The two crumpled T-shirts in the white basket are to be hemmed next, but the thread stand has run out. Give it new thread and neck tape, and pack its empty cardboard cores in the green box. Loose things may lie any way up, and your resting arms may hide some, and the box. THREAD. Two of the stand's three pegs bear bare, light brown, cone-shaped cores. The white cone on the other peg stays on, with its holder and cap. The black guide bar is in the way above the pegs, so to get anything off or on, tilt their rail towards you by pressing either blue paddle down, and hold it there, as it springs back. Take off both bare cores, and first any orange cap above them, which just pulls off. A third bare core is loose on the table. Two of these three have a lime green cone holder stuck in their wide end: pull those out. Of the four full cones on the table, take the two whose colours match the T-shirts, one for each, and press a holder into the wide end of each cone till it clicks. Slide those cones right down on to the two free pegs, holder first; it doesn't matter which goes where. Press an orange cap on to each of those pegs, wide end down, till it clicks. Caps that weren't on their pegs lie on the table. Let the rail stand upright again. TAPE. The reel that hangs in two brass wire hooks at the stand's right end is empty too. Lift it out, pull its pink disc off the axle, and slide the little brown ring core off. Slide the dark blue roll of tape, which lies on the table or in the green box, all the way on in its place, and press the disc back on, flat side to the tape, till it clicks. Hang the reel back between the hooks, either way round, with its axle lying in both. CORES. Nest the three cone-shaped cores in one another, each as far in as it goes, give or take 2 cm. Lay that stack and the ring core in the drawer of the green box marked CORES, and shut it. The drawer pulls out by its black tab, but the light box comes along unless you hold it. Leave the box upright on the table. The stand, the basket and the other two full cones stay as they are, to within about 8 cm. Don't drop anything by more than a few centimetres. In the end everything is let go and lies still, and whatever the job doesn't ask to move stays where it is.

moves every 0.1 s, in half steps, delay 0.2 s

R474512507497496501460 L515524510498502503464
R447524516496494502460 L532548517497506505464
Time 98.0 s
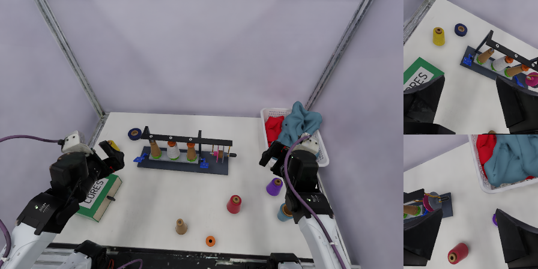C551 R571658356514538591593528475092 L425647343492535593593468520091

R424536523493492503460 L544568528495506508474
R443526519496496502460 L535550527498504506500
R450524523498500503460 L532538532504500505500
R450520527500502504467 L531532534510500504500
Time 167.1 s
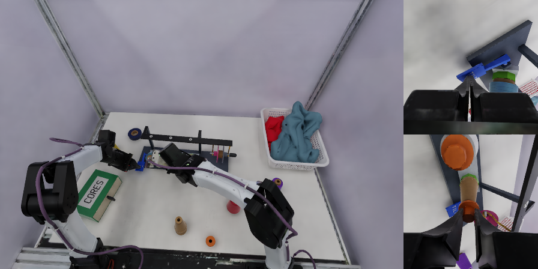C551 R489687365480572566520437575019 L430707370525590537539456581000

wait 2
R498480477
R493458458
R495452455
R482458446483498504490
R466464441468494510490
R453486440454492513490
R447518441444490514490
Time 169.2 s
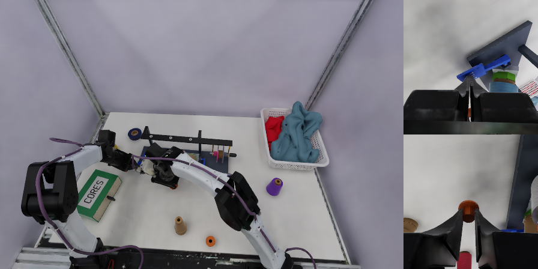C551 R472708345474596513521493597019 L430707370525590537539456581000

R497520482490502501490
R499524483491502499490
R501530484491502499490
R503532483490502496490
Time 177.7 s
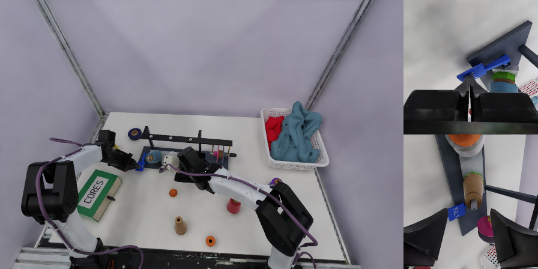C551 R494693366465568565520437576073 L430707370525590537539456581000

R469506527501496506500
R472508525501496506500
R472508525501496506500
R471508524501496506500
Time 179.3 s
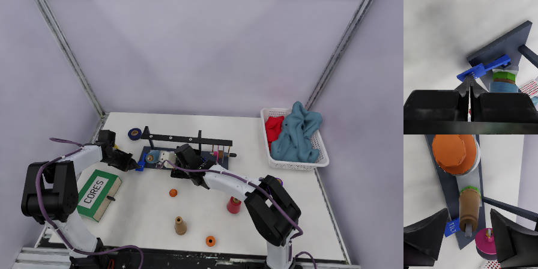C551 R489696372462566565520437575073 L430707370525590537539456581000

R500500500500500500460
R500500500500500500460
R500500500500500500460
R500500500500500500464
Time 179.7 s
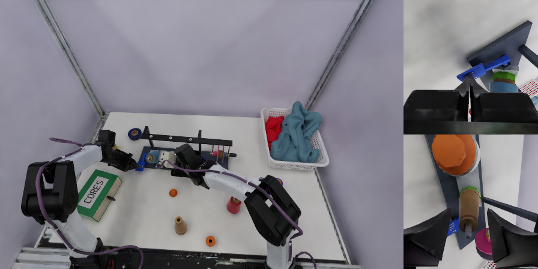C551 R489696372462565565520437575035 L430707370525590537539456581000

R501500498500500500468
R501500498500500500468
R501500498500500500468
hold
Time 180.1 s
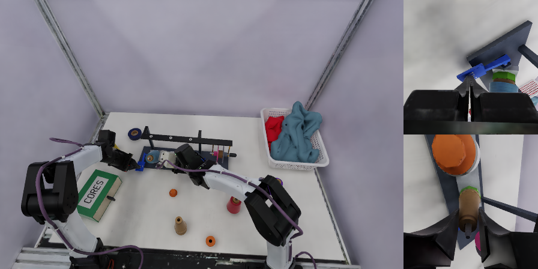C551 R489696372461565565520437575032 L430707370525590537539456581000

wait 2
R497478479
R495456459
R495450455
R497430441
R496420431
R498430440
R497426437
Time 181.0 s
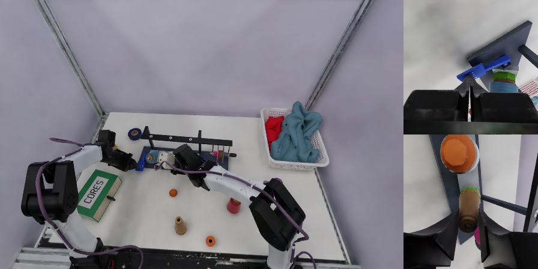C551 R488690367461565565519437575032 L430707370525590537539456581000

R499422433
R500432441
R498424435
R499422431
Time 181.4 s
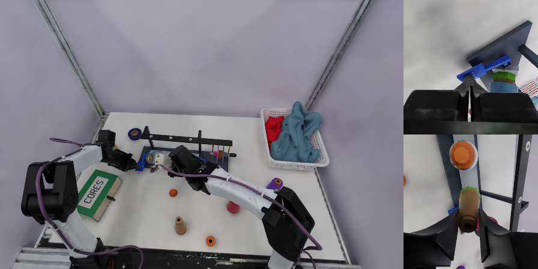C551 R488681360462565565519436575032 L430707370525590537539456581000

R500432441
R502438447490504515490 L502478501
R506446457482506529490 L501456506
R508454465476508542490 L503438514
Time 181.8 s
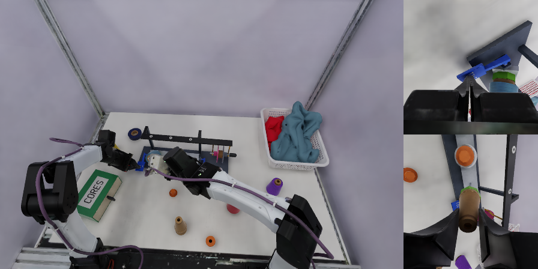C551 R487672353462565565519437575032 L430707370525590537539456581000

R508458472472508548490 L505424522
R508464476471510553490 L511414531507502500500
R508474476469510554490 L518410532511504497500
R503484473468508555490 L530442505521508492500
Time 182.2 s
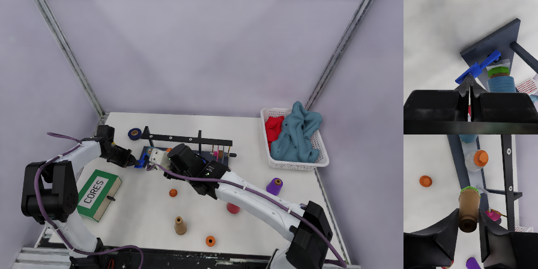C551 R487666349451563560533450580032 L430699373525590537539456581000

R498488473468506555490 L544470478534514488500
R494484475468504558490 L557486455542520482500
R493476477470504559490 L564482455553524479500
R491472478472504560490 L563466459554528475540
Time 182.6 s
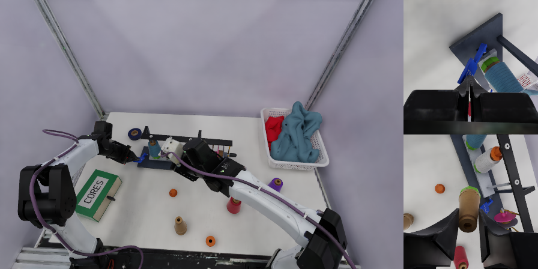C551 R488665347440559554546471584032 L432696371529585545539447575000

R491468478472504560490 L562456461552532474540
R489466476472502560490 L560428469551534468540
R491466478472502560490 L557400477555536466540
R491464478470500559490 L556384474554538463540
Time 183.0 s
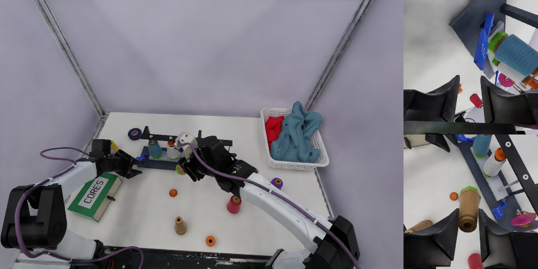C551 R488662345427549548555499584032 L440695361545570555538428559048

R492462476468496558490 L556384464551540464535
R491458473467492557490 L553390458550540463513
R492458471465490556490 L549394453547540463507
R494460468463486555490 L551394449545540462500
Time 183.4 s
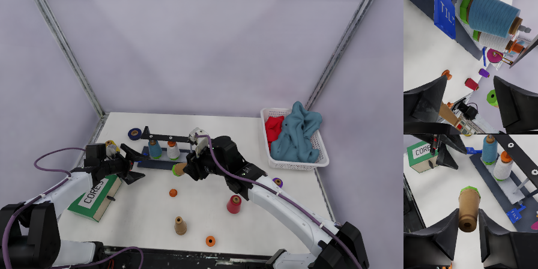C551 R488659344419538544554522581032 L447683357562551559533414540089

R495458466464482553490 L550392447545540462500
R494466468474484541490 L537414460535532470500
R495464466474480538490 L538416455535532470500
R495464466472478537490 L541414450535532470500
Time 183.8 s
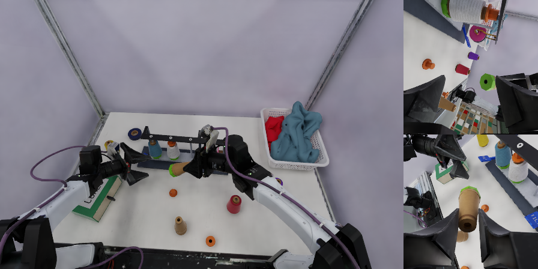C551 R488655343411526537545546576032 L452673351577530556523405521089

R499472471476480530490 L536430454531528477500
R503478473474480531490 L539422446535528477500
R500484469469476530490 L546418439543528477500
R501494472471480524490 L542434441536524480500
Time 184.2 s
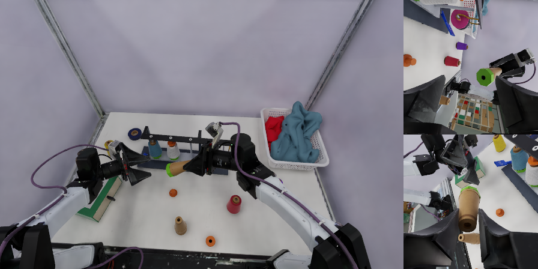C551 R488649340405515528532559574032 L455665347585516551513401508089

R502492475470478526490 L543434435539524482500
R503490473471478524490 L541434438541520483500
R503488476472478525490 L540438436543518484500
R504496479479484518490 L529450450534514488500
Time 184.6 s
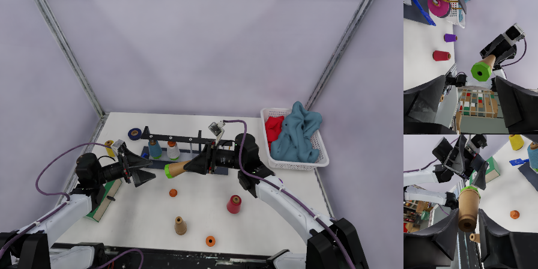C551 R488646338402506519517571568032 L462659339590502543505400494089

R503496481482486514490 L523454460530508490500
R503496481483488513490 L519460467527506491500
R505498484483490513490 L521466463524506492500
R506506487482492510490 L519470467523504493500
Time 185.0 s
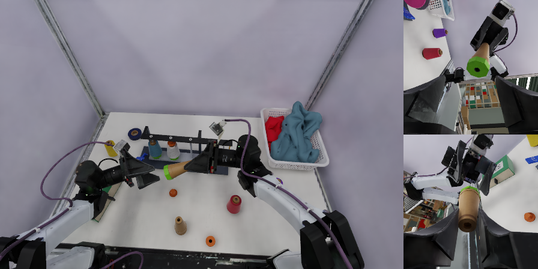C551 R489643336401498511505578563032 L466654332593492536499402481089

R505508489483494508490 L515474476520502494500
R504506490487494506490 L513476480519500493500
R504506493487494506490 L512478484516498493500
R504510493487496506490 L512480484516498493500
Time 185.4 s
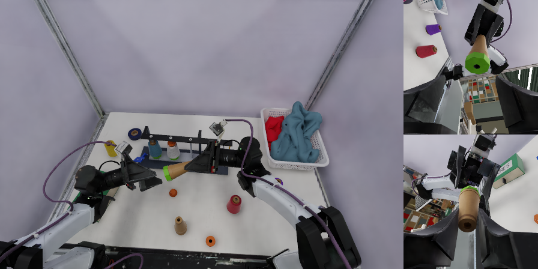C551 R489642335400494508500580560032 L468652329594488532497403475089

R504512493485496505490 L511478483516498493500
R504514493486498503490 L507480488513498494500
R503512495490498501490 L504484493510496495500
R504514498491500499490 L502486497508496495500
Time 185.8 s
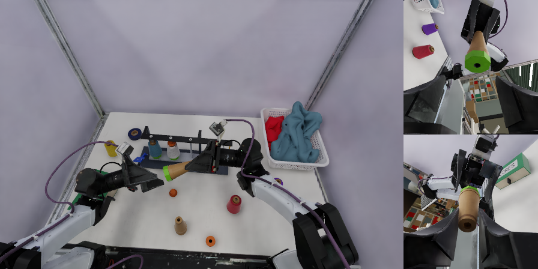C551 R489641334401491506496582557032 L470651327594486530495404471089

R504518498491500499490 L501486498508496495500
R503518499491500499490 L502488497508496495500
R503516499492500497490 L502488497508496495500
R500512500 L502490497507498497500
